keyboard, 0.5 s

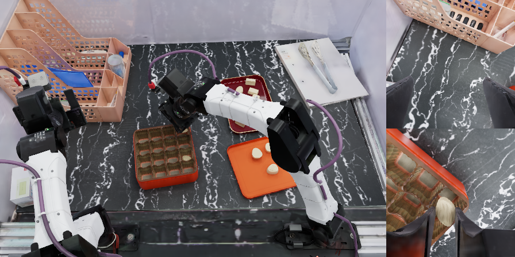R -65 842 543, -36 87 33, 67 0 74, 26. L -388 716 487, -33 54 77, 92 0 40, 91. Camera 929, -2 85 53, 100 3 0

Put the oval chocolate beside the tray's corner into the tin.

R> f10 w2 l1 x13
